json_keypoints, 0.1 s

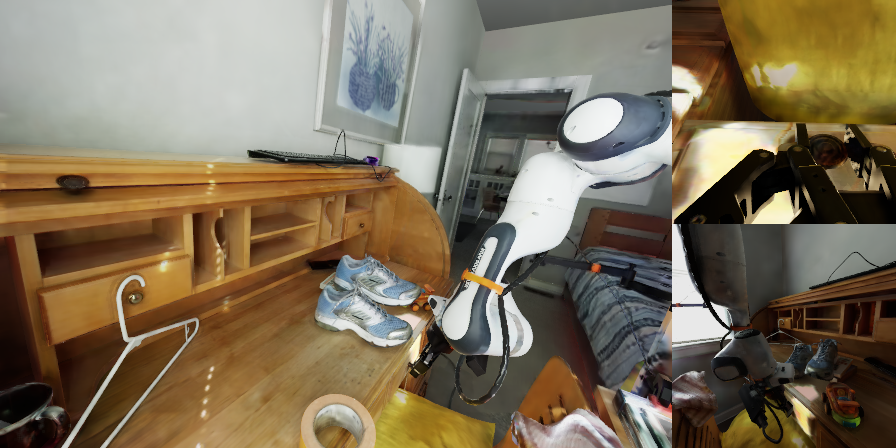R 470 -194 47, 34 -2 -94, 4 100 0, 33. Camera 371 475 592, 50 -83 -25, -84 -54 10
{"arm": {"points": [429.3, -192.1, 159.5, 468.9, -220.7, 46.7, 471.1, -167.7, 46.5]}}

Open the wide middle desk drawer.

{"arm": {"points": [420.4, -192.3, 161.6, 457.7, -203.8, 47.6, 458.5, -183.4, 47.7]}}
